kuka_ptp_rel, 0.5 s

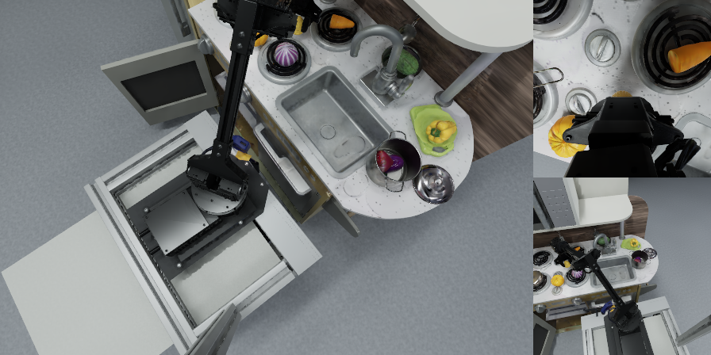R joints 33 44 -27 1 72 9, 379 252 116, 0 0 -100, 42 -91 0, 29. Camera -4 -153 675, 16 22 -96, 81 -58 0

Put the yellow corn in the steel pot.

PTP_REL {A1 -0.03, A2 -0.36, A3 0.77, A4 0.00, A5 -0.53, A6 -0.01}
GRIP(0.0)
